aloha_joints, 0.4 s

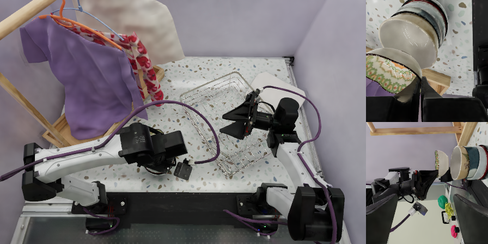R joints -3 61 30 21 -77 80, 218 -138 264, 27 96 -5, -2 -4 -100, 86. L joints -75 79 80 -81 -14 36, 118 102 215, 27 -9 -96, -90 32 -29, 3. Camera -164 0 952, 48 0 -87, 0 -100 0
[-1.305, 1.380, 1.391, -1.409, -0.244, 0.621, 0.04, -0.049, 1.063, 0.515, 0.366, -1.339, 1.403, 0.99]

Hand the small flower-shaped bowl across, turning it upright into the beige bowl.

[-1.278, 1.356, 1.264, -1.274, -0.221, 0.662, 0.00, -0.049, 1.063, 0.515, 0.366, -1.339, 1.405, 1.00]
